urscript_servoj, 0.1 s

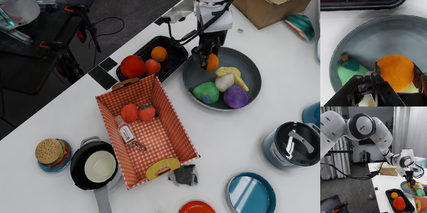R joints -5 45 -3 -90 -2 146 25, 735 -103 70, 16 -8 -98, 50 87 1, 48. Camera 692 -549 577, -12 45 -89, 97 23 -2
servoj([-0.0818, 0.7908, -0.0539, -1.5738, -0.0316, 2.5497, 0.4441])
rq_move(118)

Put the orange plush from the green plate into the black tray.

servoj([-0.1621, 0.5026, 0.0531, -1.9231, -0.0102, 2.5134, 0.1763])
rq_move(233)
